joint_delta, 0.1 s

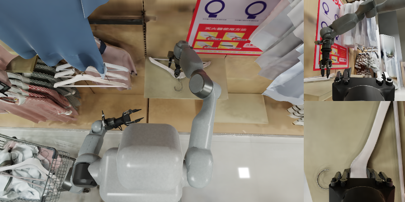R joints 34 78 -117 39 63 -23 -61, 659 -197 26, 0 -1 -100, 98 -20 0, 46. L joints 71 -63 -17 -85 -35 -29 67, 346 38 89, 28 -93 25, -95 -30 -3, 55. Camera -9 -47 1312, 34 2 -94, 2 -100 -1

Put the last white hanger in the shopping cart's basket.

R550477502560505485499455
